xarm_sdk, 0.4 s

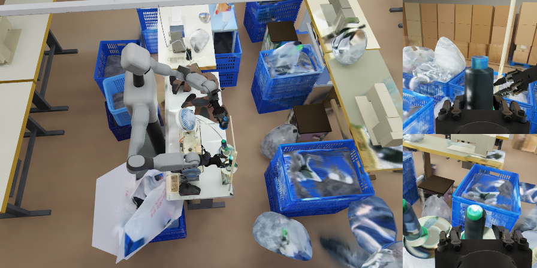R 566 -477 309, 81 16 -57, 29 -95 14, 60. L 557 -241 417, 33 -91 -26, -93 -36 8, 51. Camera 350 -1190 2148, 2 45 -89, 100 -7 -1
right.set_servo_cartesian([566.5, -476.6, 308.6, 165.9, -54.3, 28.6])
right.set_gripper_position(567)
left.set_servo_cartesian([556.7, -240.6, 417.0, 164.1, -74.1, -53.6])
left.set_gripper_position(486)

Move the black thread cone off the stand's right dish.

right.set_servo_cartesian([590.8, -467.9, 287.3, 166.3, -54.1, 28.6])
right.set_gripper_position(542)
left.set_servo_cartesian([556.5, -240.5, 416.7, 164.2, -74.2, -53.7])
left.set_gripper_position(99)
